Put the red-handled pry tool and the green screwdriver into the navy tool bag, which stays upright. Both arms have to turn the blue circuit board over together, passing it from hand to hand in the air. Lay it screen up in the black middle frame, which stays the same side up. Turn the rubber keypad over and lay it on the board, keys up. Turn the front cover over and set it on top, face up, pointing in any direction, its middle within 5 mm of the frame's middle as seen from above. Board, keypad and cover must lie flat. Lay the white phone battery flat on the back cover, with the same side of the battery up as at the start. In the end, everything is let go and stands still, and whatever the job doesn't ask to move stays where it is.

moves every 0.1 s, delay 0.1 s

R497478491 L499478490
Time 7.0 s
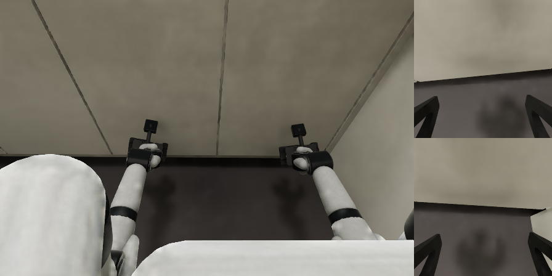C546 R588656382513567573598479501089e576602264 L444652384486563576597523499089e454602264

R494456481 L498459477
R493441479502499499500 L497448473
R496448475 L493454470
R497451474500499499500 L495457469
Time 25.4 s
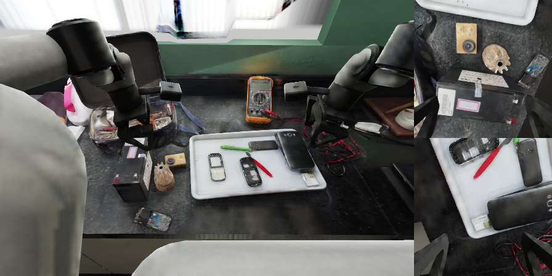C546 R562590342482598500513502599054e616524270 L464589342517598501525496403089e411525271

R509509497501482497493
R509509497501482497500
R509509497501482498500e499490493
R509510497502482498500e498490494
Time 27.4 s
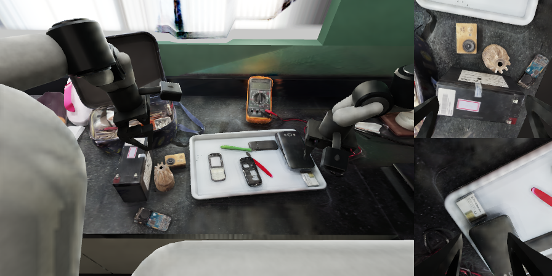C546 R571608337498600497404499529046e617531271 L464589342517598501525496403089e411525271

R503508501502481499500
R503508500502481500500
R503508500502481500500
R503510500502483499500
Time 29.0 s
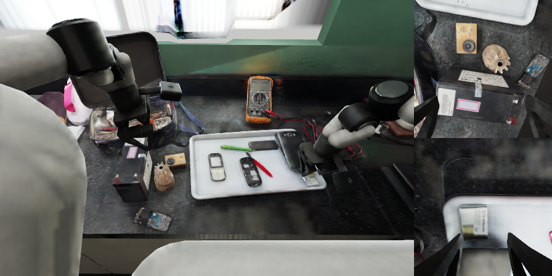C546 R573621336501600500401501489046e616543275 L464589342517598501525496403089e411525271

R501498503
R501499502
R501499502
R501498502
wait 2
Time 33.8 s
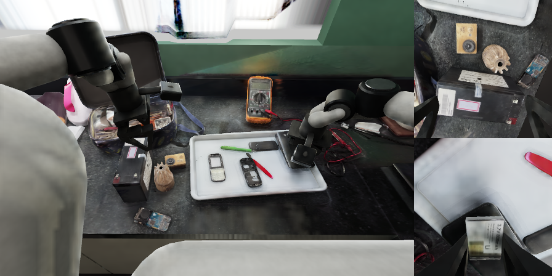C546 R566619351501600499415502553033e614544279 L464589342517598501525496403089e411525271

R489492517502518501500
R489493517501519500500
R487493517501518500500
R487493518501518500500
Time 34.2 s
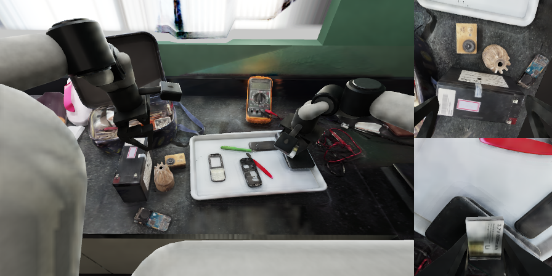C546 R562618357501600499433501574033e611546282 L464589342517598501525496403089e411525271

R489493518501518500500e490498514
R489492519502519500500e489496515
R491491522503520500500
R490490522503519500500
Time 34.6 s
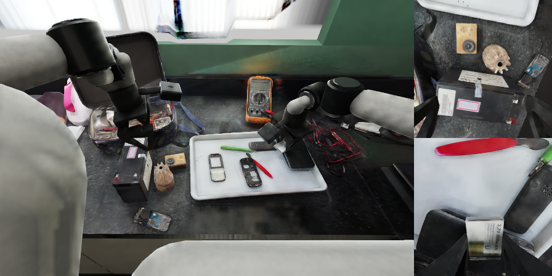C546 R558618362501600499455501589033e607548287 L464589342517598501525496403089e411525271

R490493519501519500500
R491494519501519500500e484497518
R491494519501518500500e483493518
R494491516502511500500
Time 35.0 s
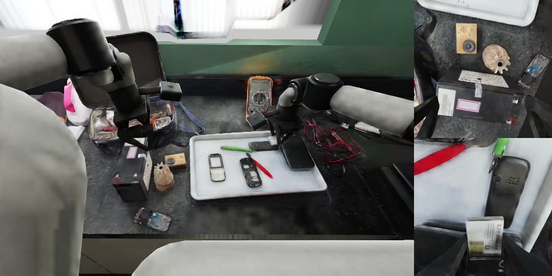C546 R555618367502600497481503598033e602550293 L464589342517598501525496403089e411525271

R493493514503507500500
R495500511502507500500
R496502508502506500500
R497501507502503500500e494491506
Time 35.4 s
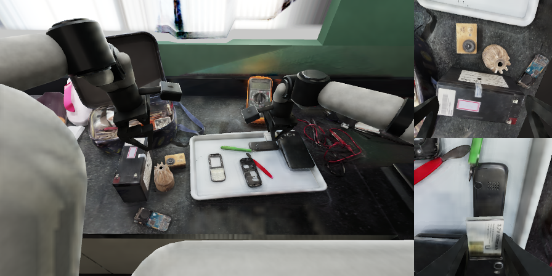C546 R552618370501600499489501599033e599550296 L464589342517598501525496403089e411525271

R499502505e495490505
R499501506
R498497509
R498500507
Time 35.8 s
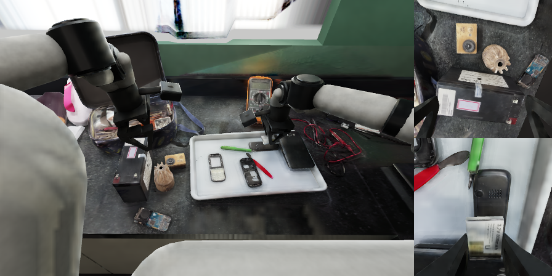C546 R551621369501600498489502599033e598549297 L464589342517598501525496403089e411525271

R500499507
R502497507
R502497506e499493502
R502496506e499493502
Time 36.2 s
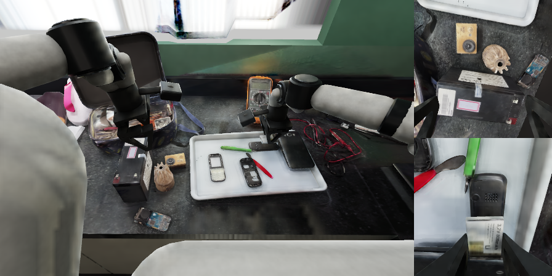C546 R550622370501600499489501599033e597549297 L464589342517598501525496403089e411525271

R502495505
R500493506
R500496503
hold
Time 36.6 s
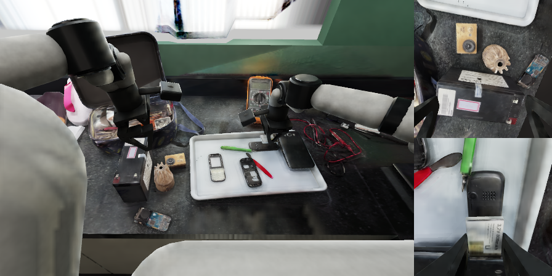C546 R551621370501600500490500599033e597548298 L464589342517598501525496403089e411525271

hold
hold
hold
hold
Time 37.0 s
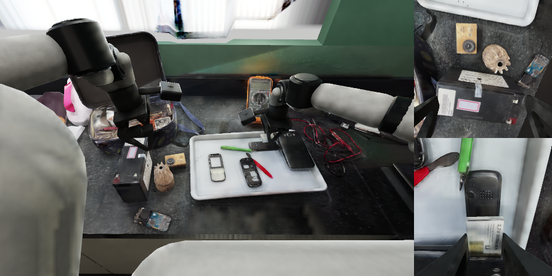C546 R551621371501600500490500600033e597549298 L464589342517598501525496403089e411525271

R498505499
R496510498
R495512498500501500500
R496508498
R498507498
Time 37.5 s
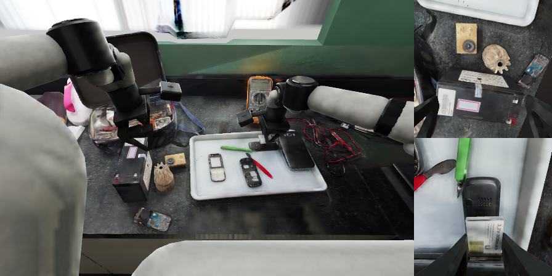C546 R549624371501600501491499600033e596550298 L464589342517598501525496403089e411525271

R498507499
R498508499
R499508498
R500507499
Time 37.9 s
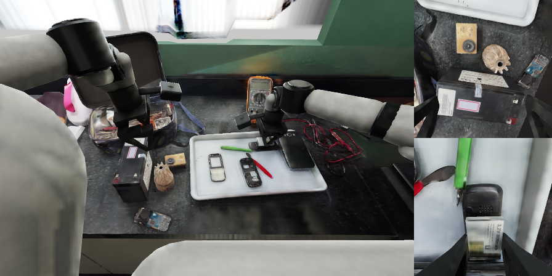C546 R548626371500600501491499600033e595551299 L464589342517598501525496403089e411525271

R501507499
R500505499
R500503499
R500501500500500499514
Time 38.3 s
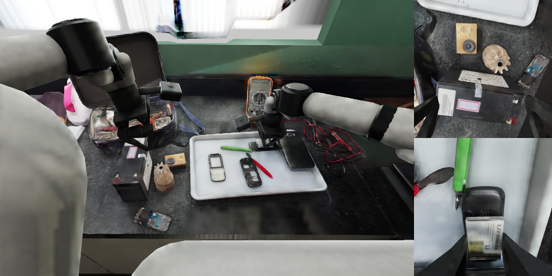C546 R548627371501600501492499600033e595552299 L464589342517598501525496403089e411525271

R500501500500500499513
R500501499499500500508
hold
hold
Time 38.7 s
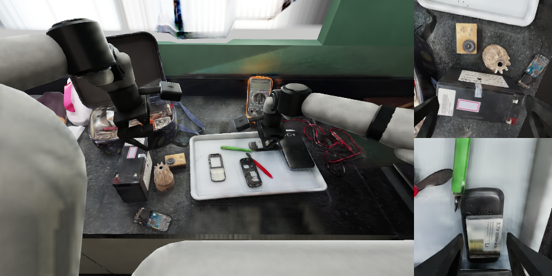C546 R548628370501600500492500600044e595552299 L464589342517598501525496403089e411525271

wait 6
R501484500
R501469499
R501464501
R511466497502502500500
